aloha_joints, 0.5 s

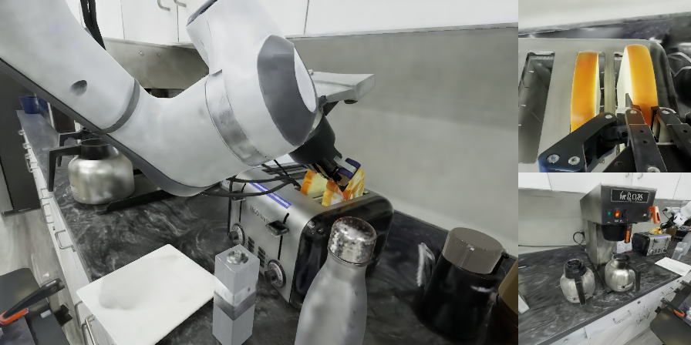R joints 62 -34 -99 -131 -86 173 -135, 560 -320 220, 72 -20 -66, -27 -96 0, 11. Camera 123 -470 387, 74 57 -35, 63 -77 9
[1.074, -0.597, -1.732, -2.285, -1.502, 3.014, -2.359, 0.13]

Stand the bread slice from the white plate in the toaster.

[1.073, -0.638, -1.722, -2.292, -1.453, 2.973, -2.430, 0.00]
